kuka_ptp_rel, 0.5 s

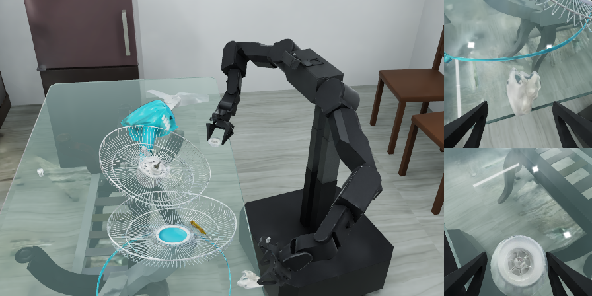R joints -45 66 89 -123 -59 -20 20, 334 -193 27, 52 50 -69, 69 -73 0, 70. L joints 37 -64 -31 39 49 -61 -22, 455 593 58, 63 -33 -70, -47 -88 -1, 76. Camera 907 1487 1201, -28 -78 -56, -94 34 0

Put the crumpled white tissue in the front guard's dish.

R: PTP_REL {A1 -0.09, A2 0.03, A3 0.03, A4 0.01, A5 0.01, A6 0.04, A7 0.00}
R: GRIP(21.0)
L: PTP_REL {A1 0.17, A2 0.01, A3 0.03, A4 -0.22, A5 -0.11, A6 -0.19, A7 0.00}
L: GRIP(76.7)
